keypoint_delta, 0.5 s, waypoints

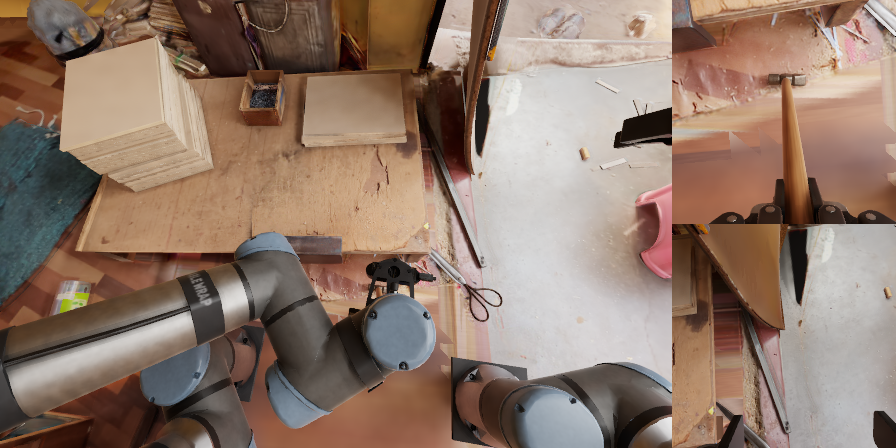R 399 342 244, 8 89 46, 99 -1 -15, 87. L 54 632 42, 3 99 10, 99 -1 -17, 19. Camera 886, -6 92 38, 100 7 0

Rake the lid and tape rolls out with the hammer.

L480588396482500507518499501
